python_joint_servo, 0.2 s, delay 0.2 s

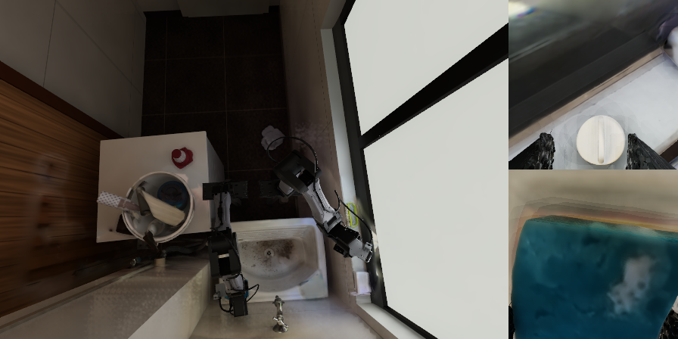R joints 7 137 79 -15 11 92, 465 -108 23, 31 -16 -94, -95 -7 -30, 80. L joints 38 80 38 3 -14 -10, 275 401 240, 45 66 -61, 82 -57 -1, 40. Camera 133 -2 1228, -20 1 -98, 5 100 0
right.servo_j([0.119, 2.397, 1.383, -0.257, 0.186, 1.614])
right.gripper.move(0.080)
left.servo_j([0.663, 1.398, 0.664, 0.058, -0.247, -0.177])
left.gripper.move(0.040)

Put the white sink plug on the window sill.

right.servo_j([0.125, 2.292, 1.363, -0.356, 0.187, 1.618])
right.gripper.move(0.081)
left.servo_j([0.583, 1.136, 0.738, -0.286, -0.312, -0.237])
